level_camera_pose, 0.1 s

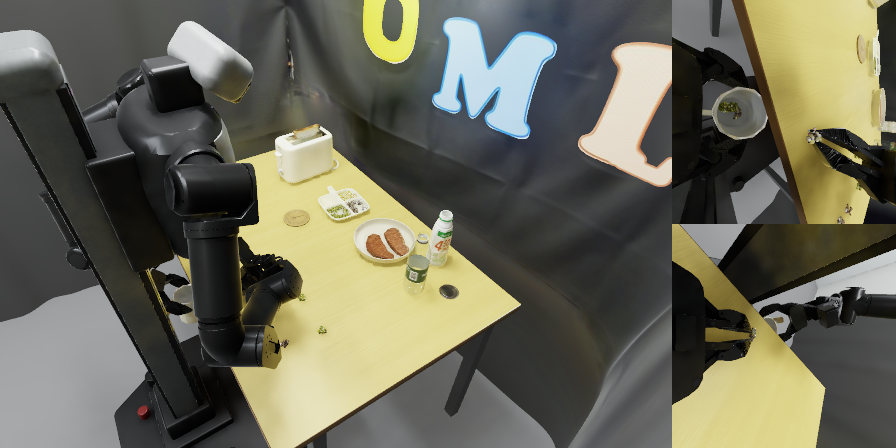R -360 950 828, -78 55 29, 35 0 94, 11. L -463 1047 848, 69 71 15, 21 -1 -98, 80. Camera 962, 0 65 76, 100 0 0
R410738457422555529535500594011 L384762462569571515521499402080

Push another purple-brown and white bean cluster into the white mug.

R407738459421554528534500594011 L384762462569571515521499402039
